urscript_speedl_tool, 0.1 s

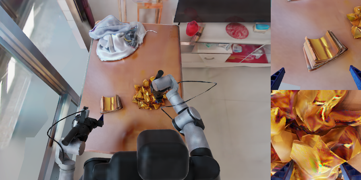R 118 1200 459, -6 99 9, 36 11 -93, 73. L -274 1041 289, 21 58 79, 97 -3 -24, 103. Camera 1258, -2 92 39, 100 2 0

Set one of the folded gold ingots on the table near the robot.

speedl(in_tool([0.001, -0.013, -0.120, 0.03, 0.02, -0.03]), a=5) # right
rq_move(81) # right
speedl(in_tool([0.000, 0.000, 0.000, 0.00, 0.00, 0.00]), a=5) # left
rq_move(0) # left
